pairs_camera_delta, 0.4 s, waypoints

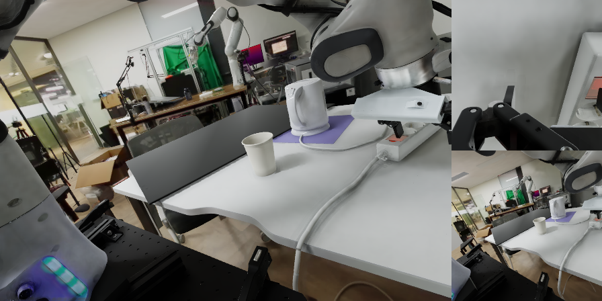R 435 -26 481, 59 67 46, -47 -18 86, 88. Camera 307, -29 -89 -34

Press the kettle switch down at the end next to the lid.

position x=-67 y=-82 z=+10 rotation rx=-2.1 ry=-4.2 rz=+0.6 grip=+1
